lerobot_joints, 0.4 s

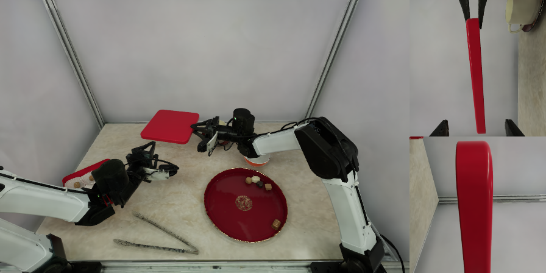R joints 35 127 83 44 -40 -90, 425 41 211, 25 97 -1, 0 1 100, 15. L joints -50 80 21 58 -30 90, 306 172 209, 94 -33 -1, -1 1 -100, 50. Camera -166 0 666, 77 0 -64, 0 -100 -1
{"right_j1.pos": 35.5, "right_j2.pos": 127.5, "right_j3.pos": 83.3, "right_j4.pos": 44.1, "right_j5.pos": -39.8, "right_j6.pos": -90.1, "right_grip.pos": 16, "left_j1.pos": -50.1, "left_j2.pos": 80.0, "left_j3.pos": 21.1, "left_j4.pos": 58.1, "left_j5.pos": -30.5, "left_j6.pos": 89.7, "left_grip.pos": 55}

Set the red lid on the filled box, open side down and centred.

{"right_j1.pos": 35.5, "right_j2.pos": 127.5, "right_j3.pos": 83.3, "right_j4.pos": 44.3, "right_j5.pos": -39.8, "right_j6.pos": -90.1, "right_grip.pos": 0, "left_j1.pos": -46.6, "left_j2.pos": 85.1, "left_j3.pos": 25.7, "left_j4.pos": 58.3, "left_j5.pos": -27.0, "left_j6.pos": 88.7, "left_grip.pos": 56}
